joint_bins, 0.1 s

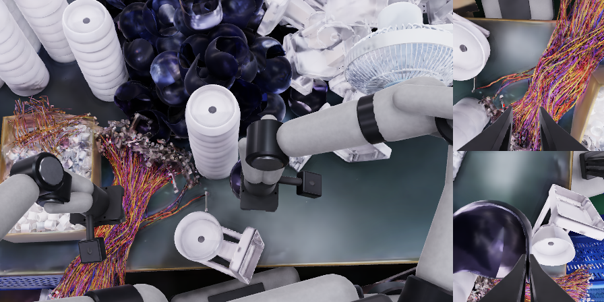R joints -102 33 -105 -118 -87 -53 -5, 255 -52 248, 1 0 -100, -95 32 -1, 3. L joints 27 129 32 -135 -36 -52 -17, 296 230 190, -11 -20 -97, 18 96 -22, 25. Camera 25 69 1147, 35 -9 -93, -26 -97 0

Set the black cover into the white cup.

127 120 130 128 140 128 118 0 128 128 128 128 128 128 128 74
